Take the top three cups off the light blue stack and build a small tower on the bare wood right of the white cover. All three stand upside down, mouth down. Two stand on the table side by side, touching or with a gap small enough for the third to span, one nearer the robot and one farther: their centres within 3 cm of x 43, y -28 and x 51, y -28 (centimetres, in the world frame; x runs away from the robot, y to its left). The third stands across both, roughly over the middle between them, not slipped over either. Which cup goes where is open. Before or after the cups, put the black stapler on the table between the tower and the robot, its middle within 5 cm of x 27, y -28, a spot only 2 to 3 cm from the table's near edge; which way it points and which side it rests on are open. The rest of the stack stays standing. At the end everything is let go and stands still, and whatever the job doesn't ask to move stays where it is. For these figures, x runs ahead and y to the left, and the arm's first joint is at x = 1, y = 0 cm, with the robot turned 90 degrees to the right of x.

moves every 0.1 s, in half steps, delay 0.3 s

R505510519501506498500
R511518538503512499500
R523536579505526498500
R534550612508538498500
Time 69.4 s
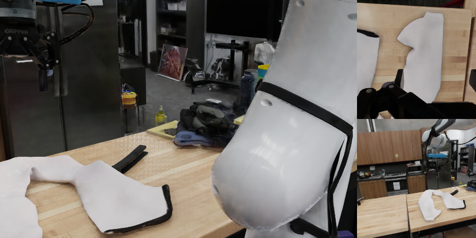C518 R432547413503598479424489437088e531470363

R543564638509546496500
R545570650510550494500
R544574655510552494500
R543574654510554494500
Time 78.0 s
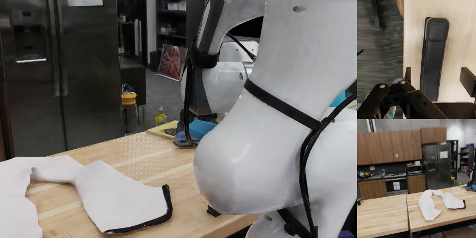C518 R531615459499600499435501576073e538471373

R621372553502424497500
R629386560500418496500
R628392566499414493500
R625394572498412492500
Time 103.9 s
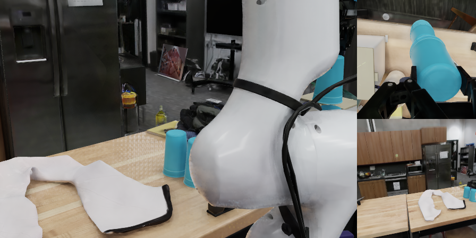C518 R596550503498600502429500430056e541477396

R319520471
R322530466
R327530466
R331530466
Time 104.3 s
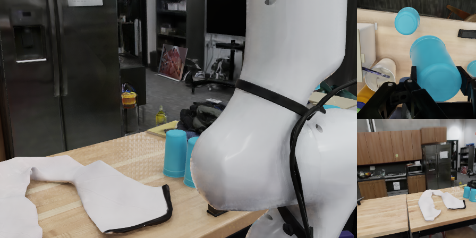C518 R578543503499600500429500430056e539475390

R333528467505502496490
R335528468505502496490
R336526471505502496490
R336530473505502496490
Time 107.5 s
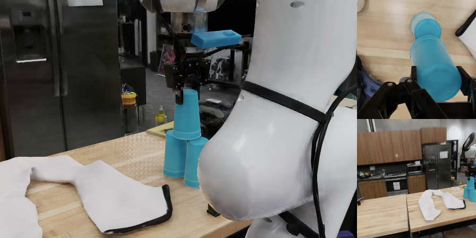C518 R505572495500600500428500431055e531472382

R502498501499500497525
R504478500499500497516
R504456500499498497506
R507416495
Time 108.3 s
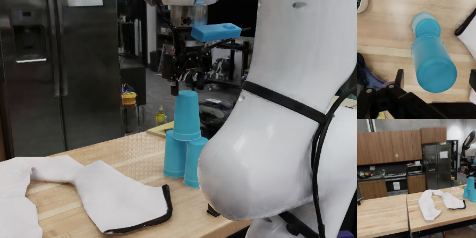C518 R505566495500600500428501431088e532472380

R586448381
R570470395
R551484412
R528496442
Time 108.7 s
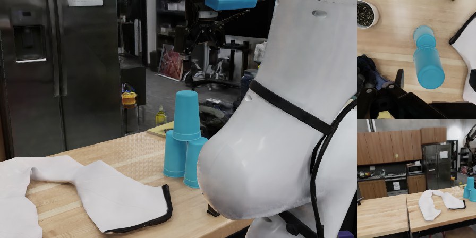C518 R515551486502600500428501431088e539470369

R511504467
R503508483
R500508491
R500508496
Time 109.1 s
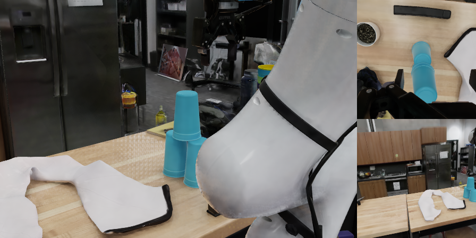C518 R523546475501600501427501431088e546471357

R500506496
R501504498
hold
hold
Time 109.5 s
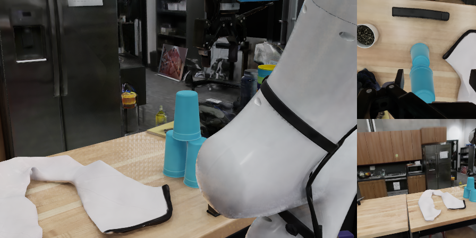C518 R523547474501600501427501431088e546471356

hold
hold
hold
hold
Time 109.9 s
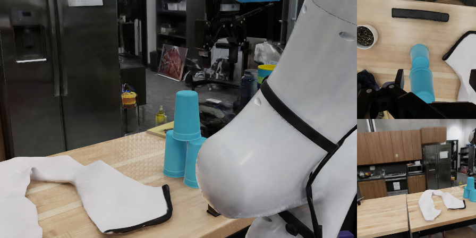C518 R523547473501600500427501431088e546471356

hold
hold
hold
hold
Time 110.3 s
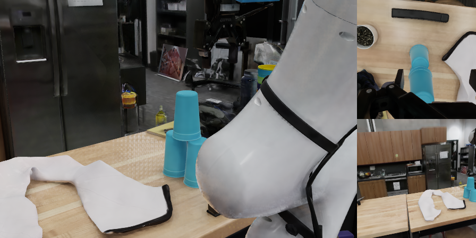C518 R523548473501600500428501430088e546471356

hold
hold
hold
hold
hold
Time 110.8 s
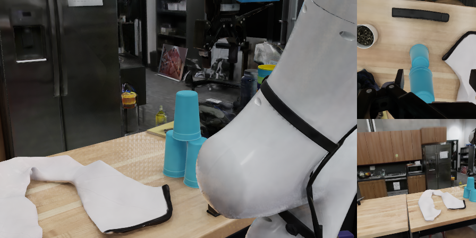C518 R523547473501600500428501430088e547471356

done
